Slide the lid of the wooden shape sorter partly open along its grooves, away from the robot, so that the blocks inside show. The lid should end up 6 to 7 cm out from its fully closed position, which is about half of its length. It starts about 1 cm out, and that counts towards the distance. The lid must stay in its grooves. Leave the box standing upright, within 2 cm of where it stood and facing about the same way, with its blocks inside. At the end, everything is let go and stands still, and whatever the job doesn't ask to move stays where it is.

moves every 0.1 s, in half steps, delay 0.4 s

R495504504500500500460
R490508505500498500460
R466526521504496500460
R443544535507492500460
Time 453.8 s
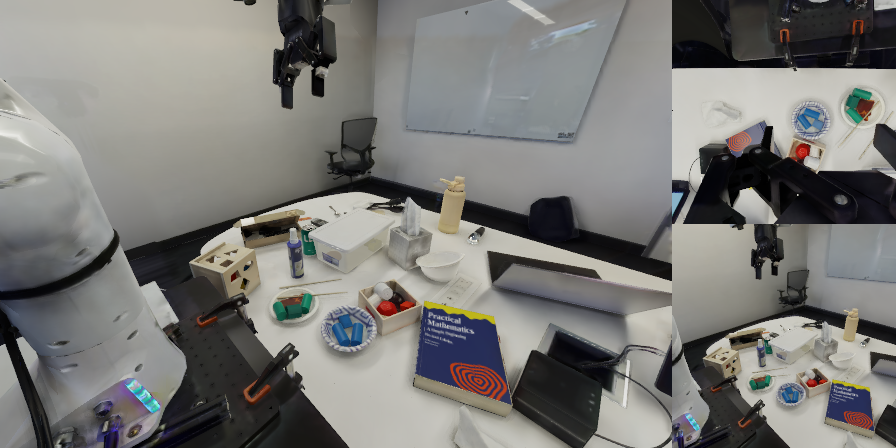C527 R486505370496595468433521572087e411433301

R414570554510490499460
R392588562513488499460
R380598564514488497460
R376604562515486498462
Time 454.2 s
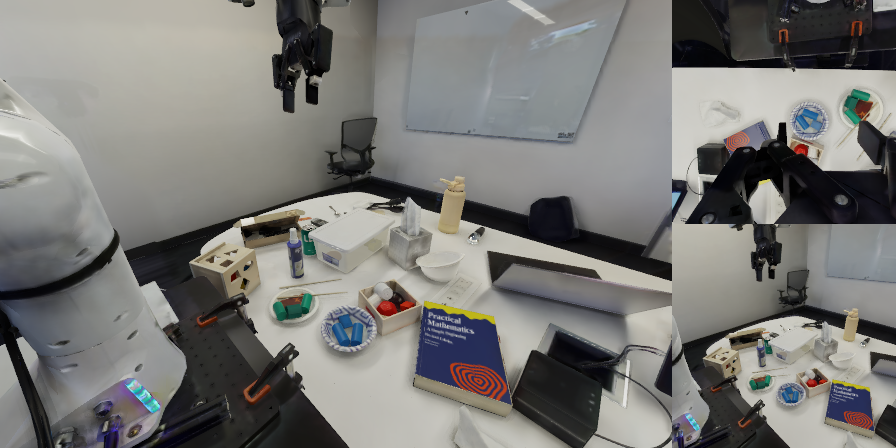C527 R483507372495595469431520570056e411433301

R381606558517486496471
R385610555518488497480
R390612554518488497490
R393616553517488499500
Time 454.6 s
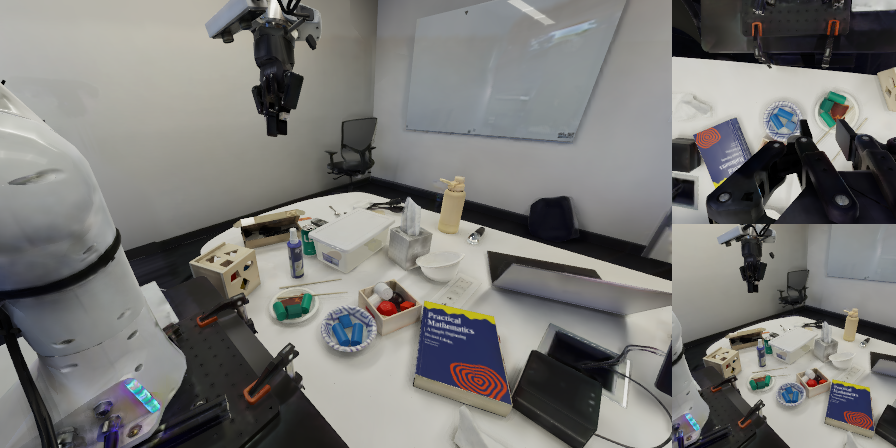C527 R467520384497596473426516565020e409434300

R398620554515488498500
R401626556514488500500
R404634555513488501500
R408638556514488504500
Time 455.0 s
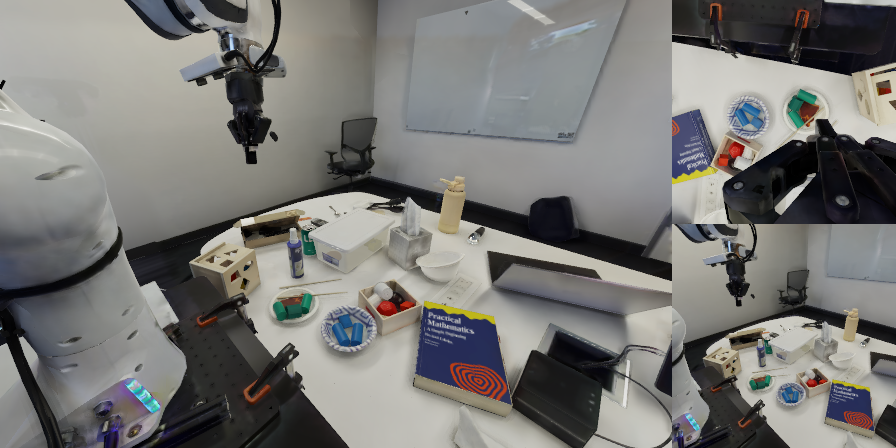C527 R450536393499598480421511560000e409434301

R412644553514488504500
R415648553514488504500
R422650548512488503500
R429652545511486502500
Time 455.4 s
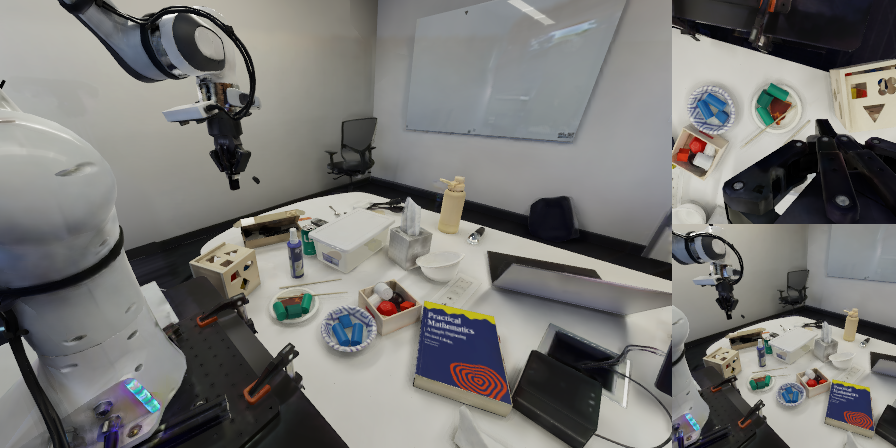C527 R435555402501599488416508554000e411433307

R441642538510488504500
R447632535508488505500
R459606528507492504500
R470584526507494504500
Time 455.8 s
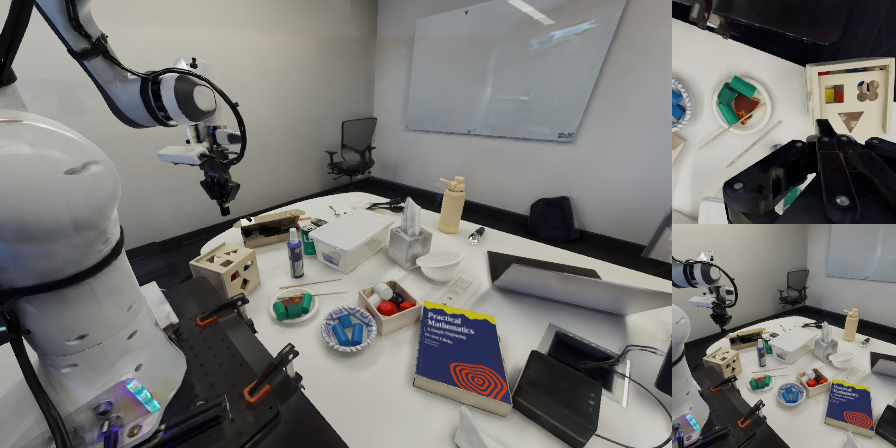C527 R424576409502600495412504547000e419434323

R481552523505498503500
R490530520
R498512515
R500502512
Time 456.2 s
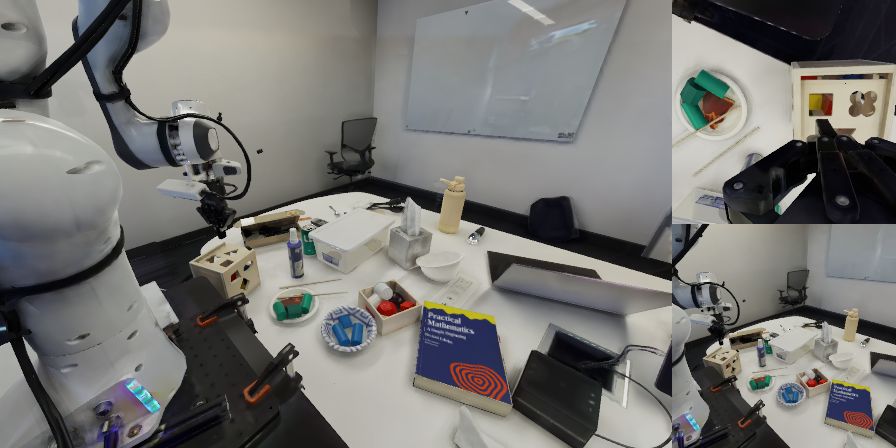C527 R417593412501600498409501542000e428439339

R501498510
R502498508
R503498507
R503498507
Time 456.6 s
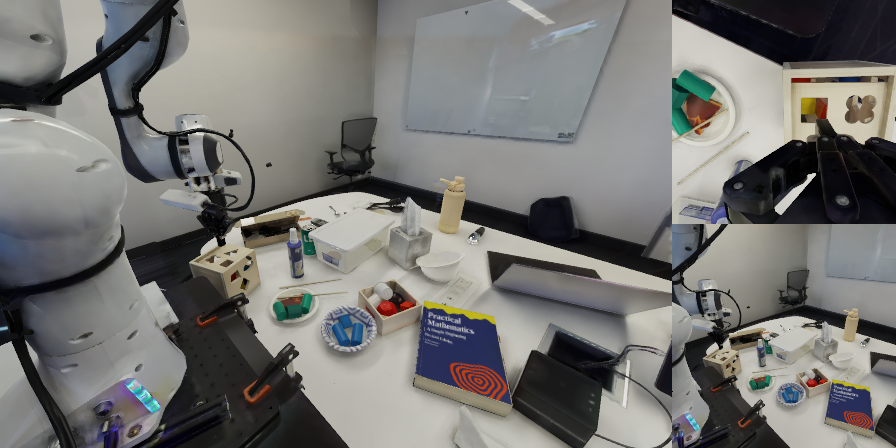C527 R415597413499600498409500542000e430441345

R502498504
hold
hold
hold
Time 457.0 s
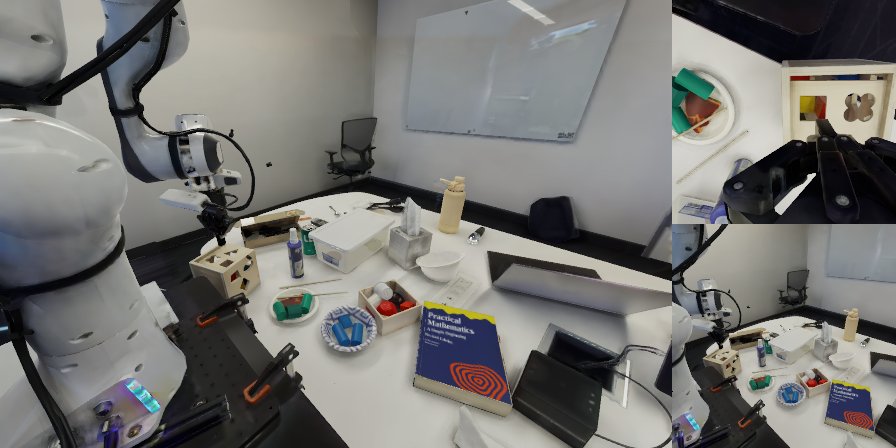C527 R415597414500600499409500542000e430442345

hold
R500508500
R499516502
R498536503
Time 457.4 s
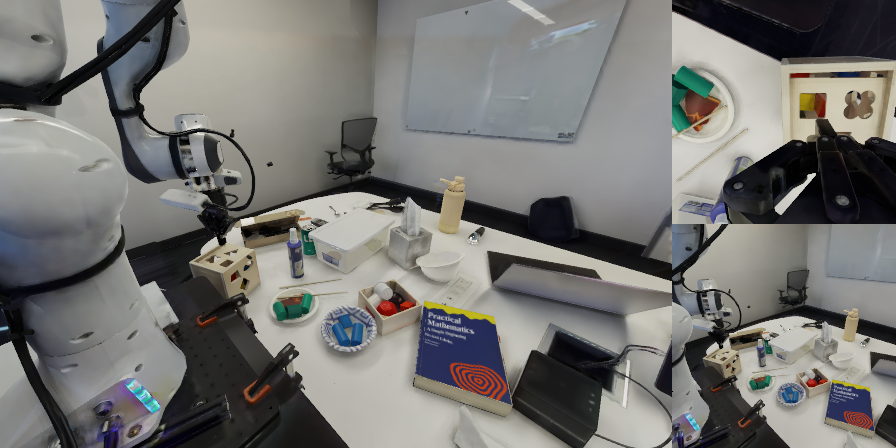C527 R415597414500600500409500542000e430442346

R495552504
R494570506
R493582507
R493584507
R495582508
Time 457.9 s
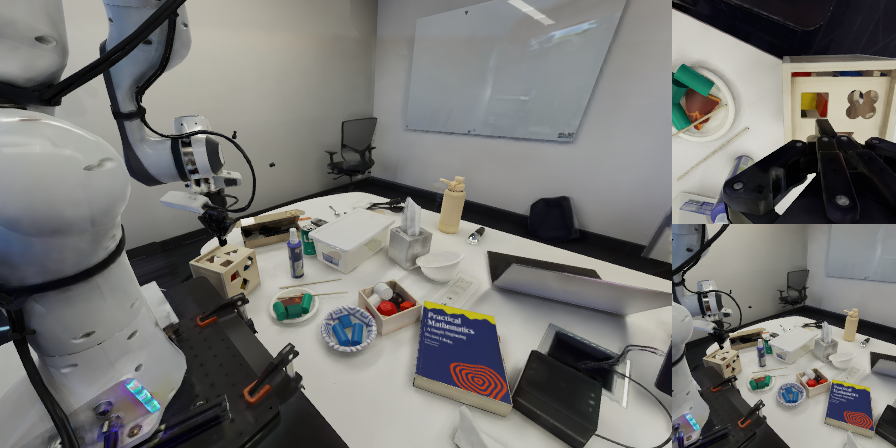C527 R416599414501600501409501542000e431443349

R496568507
R497552508
R498532506
R498518506
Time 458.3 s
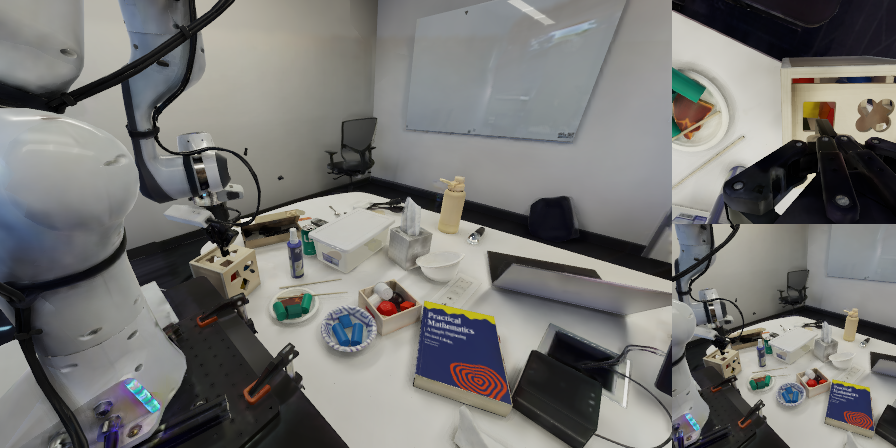C527 R415610414500600500409500542000e431449357

R500508504
R500504504
hold
hold
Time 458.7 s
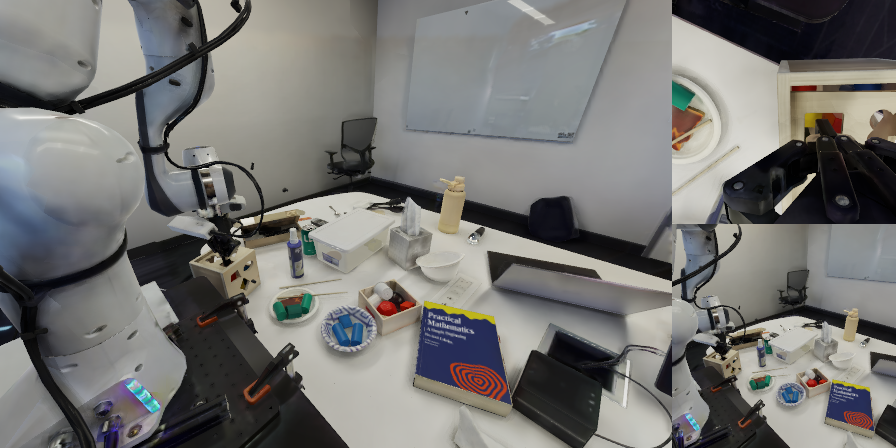C527 R415616415500600500409500542000e431453363

R502504501
R502504504
R505502510
R509502520
R515500528
R519500533
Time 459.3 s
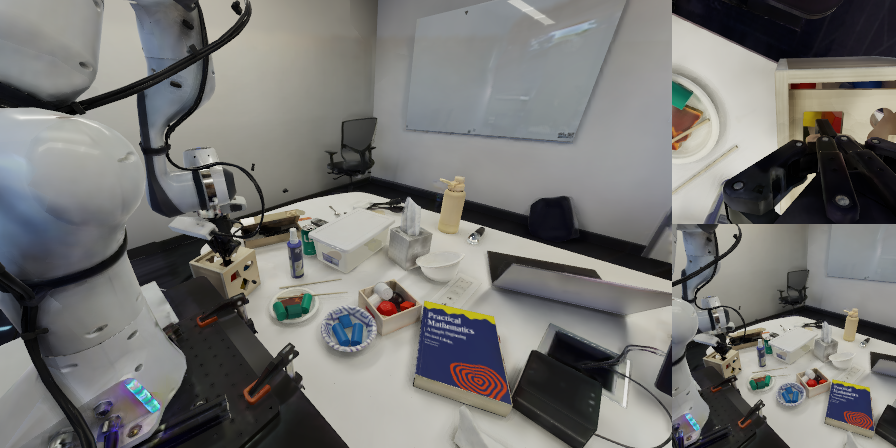C527 R415616415500600500409500542000e431454364

R523500538
R525500539
R523500538
R522500537
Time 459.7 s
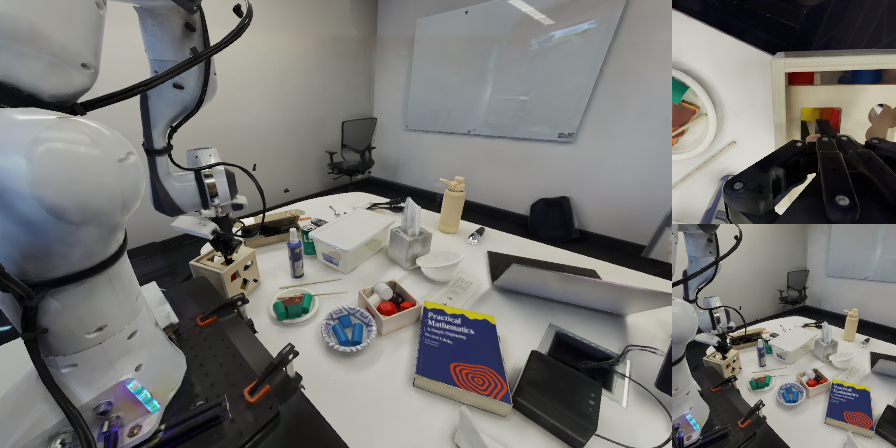C527 R416616419500600501410499543000e432455364

R517500532
R515500526
R509500515
R505500508
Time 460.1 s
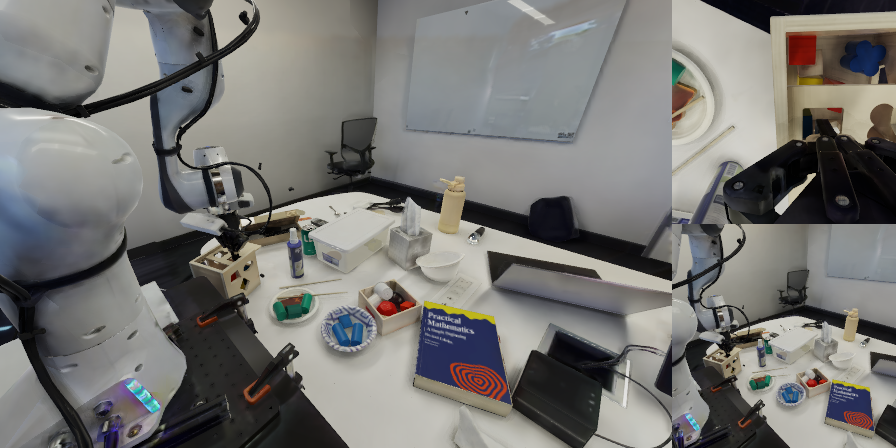C527 R419616425500600502410499543000e434457366

R502498501494500501500
R501498498494500501500
R499496497494498501500
R499496497494498501500
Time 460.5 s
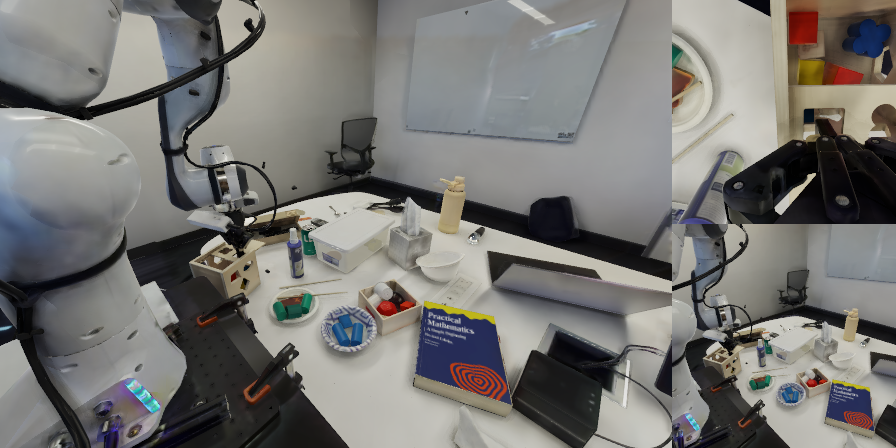C527 R421617428501600502410500543000e435458367

R497496493
R497496489
R497484489
R497470486
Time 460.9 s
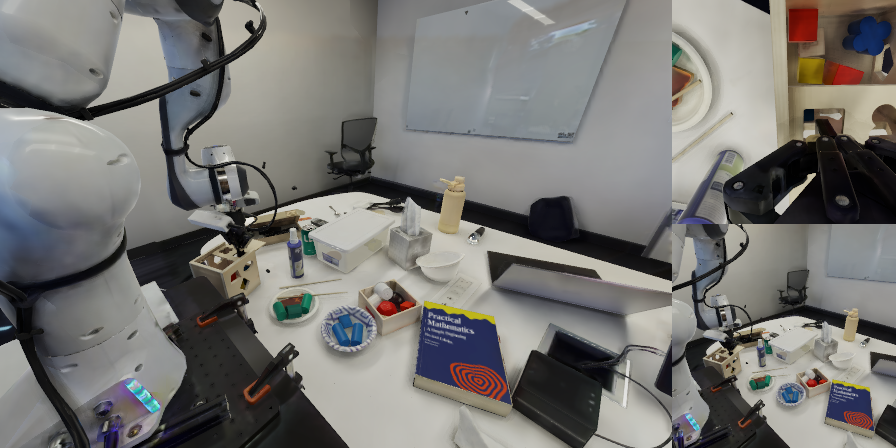C527 R421617429500600501410500543000e436458367

R497436486
R501404484
R505374482499500497540
R509356475500500496540
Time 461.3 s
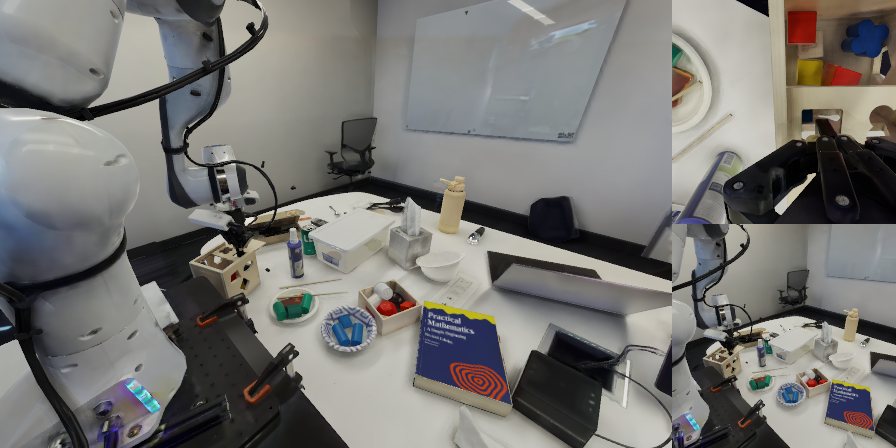C527 R420616429499600500409499542000e436457365

R510364469500500496540
R511380464500498496540
R511414464499498494540
R511442464499498494540
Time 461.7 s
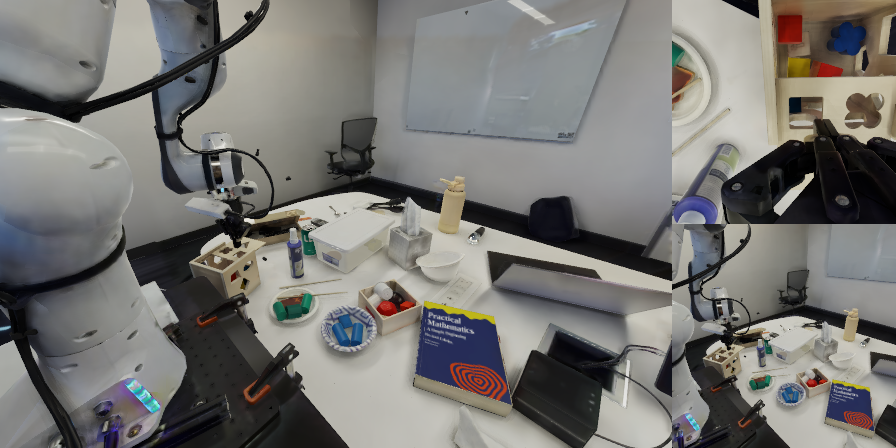C527 R419604431497600500410498543012e436451359

R509468470500500496540
R507482474500500496540
R508490476500500496532
R507492481502500497524
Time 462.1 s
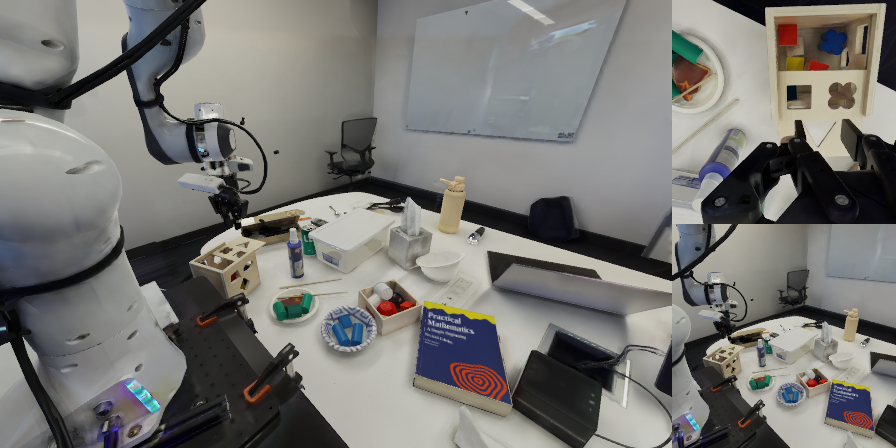C527 R419590429498600499409499542047e434443348

R508490484502500497515
R507490485502500497506
R507490488
R505490492
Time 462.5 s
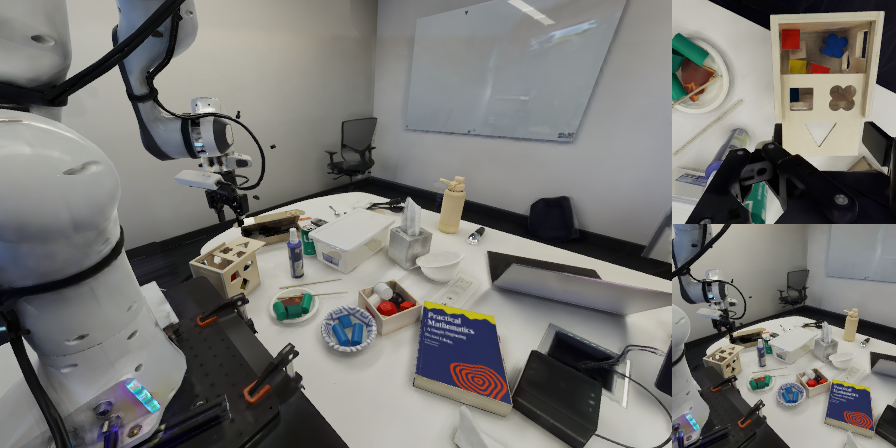C527 R419589428498600499409499542081e432442346

R502494497
hold
hold
R497504505
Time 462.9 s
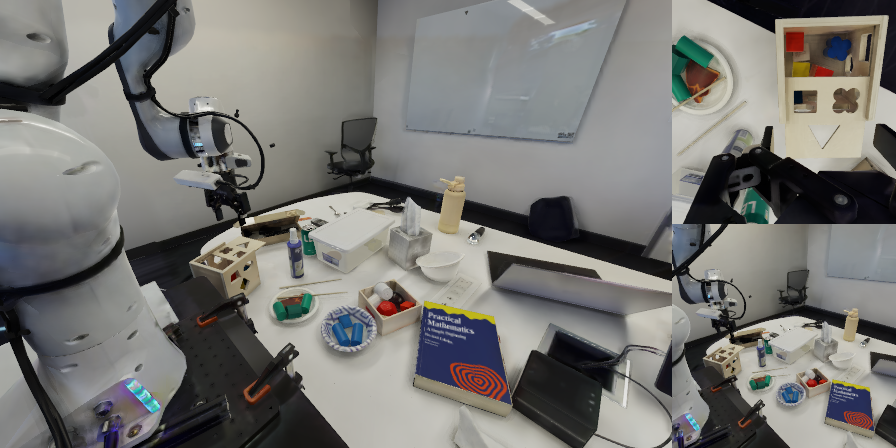C527 R420588426500600499409500542087e432441344

R497504505
R497504505
R498504503
R496504502
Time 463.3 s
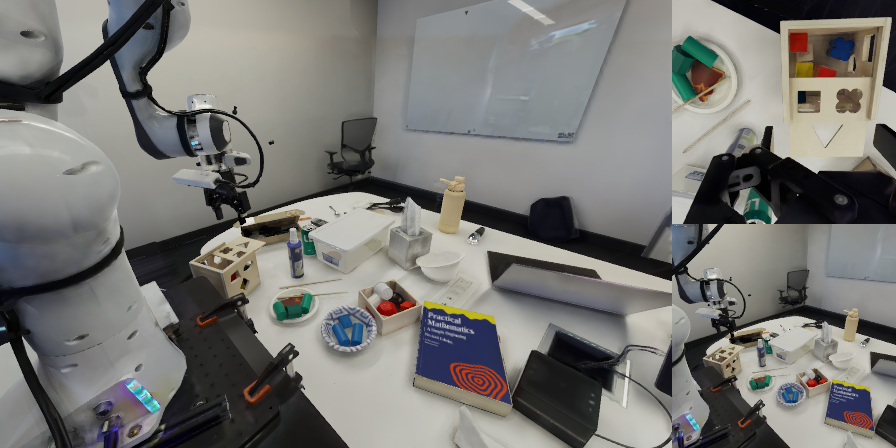C527 R421587426501600500409501542087e431440343

R496504502
R497504501
R499504502
R499504502
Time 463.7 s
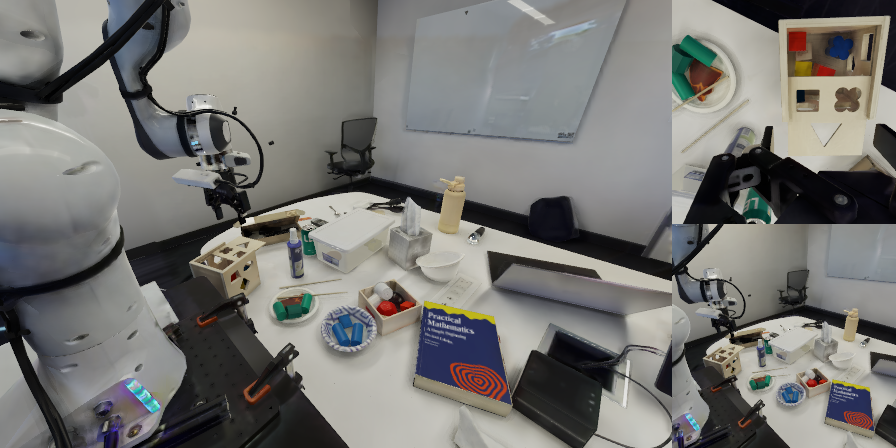C527 R420587426500600500409500542087e431440343

R499504502
hold
hold
hold
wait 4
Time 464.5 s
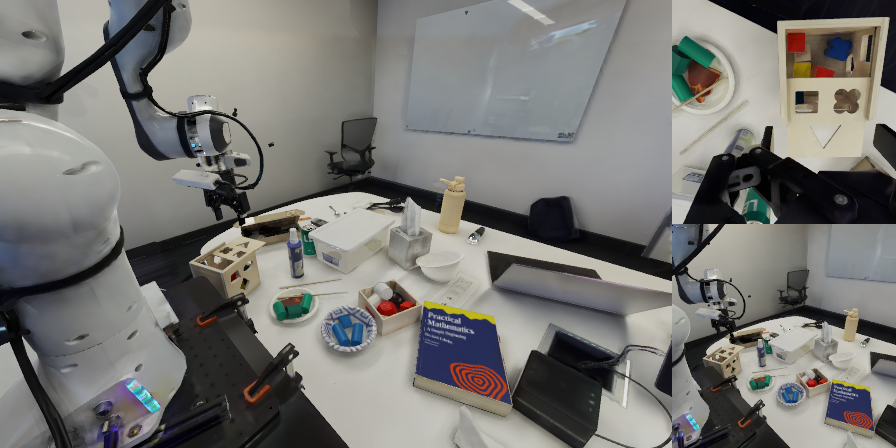C527 R420588426500600500409500542087e431441343

hold
